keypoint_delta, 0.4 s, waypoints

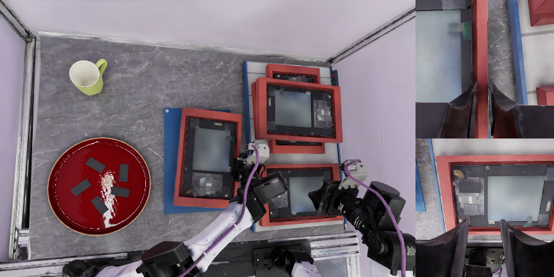R 499 676 -62, -2 87 49, 100 1 2, 39. L 306 829 41, 7 68 73, 100 -1 -8, 12. Camera 900, 23 96 13, 97 -23 0

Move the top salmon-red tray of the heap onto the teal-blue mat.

R500500500495500500504500500 L496520506471492511496491505
